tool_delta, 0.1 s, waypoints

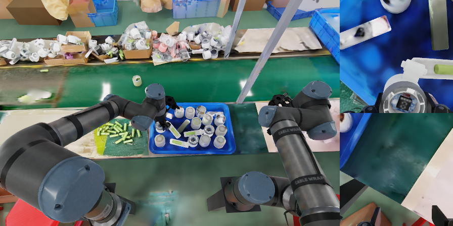R 493 802 380, 0 100 0, 84 0 55, 71. L -69 886 449, 1 100 0, 71 0 -70, 57. Camera 975, -2 86 51, 100 2 0

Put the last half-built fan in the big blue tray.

R499500500500500500501 L500500512500500500482
